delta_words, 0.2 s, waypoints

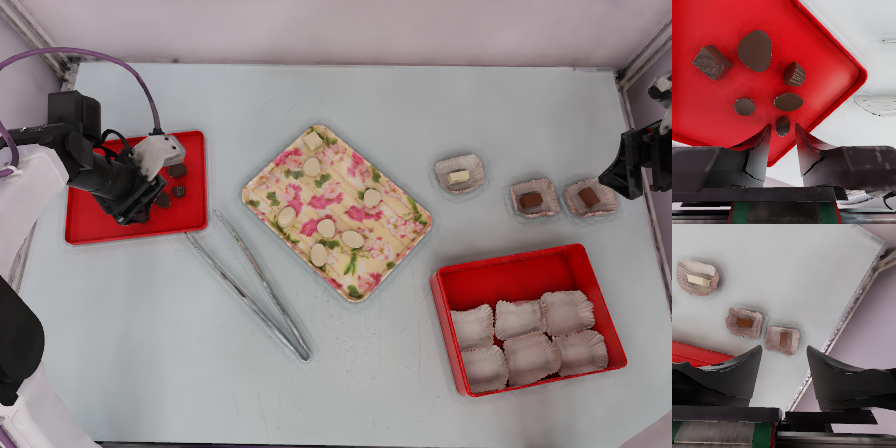R 460 631 316, -27 77 58, 91 0 42, 70. L -351 726 283, 21 96 17, 66 -1 -75, 35. Camera 750, 0 94 33, 100 0 0

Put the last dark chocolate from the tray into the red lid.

R right 0 tipaway 0 close 1 L left 1 up 58 away 1 tipaway 4 tipright 4 open 35
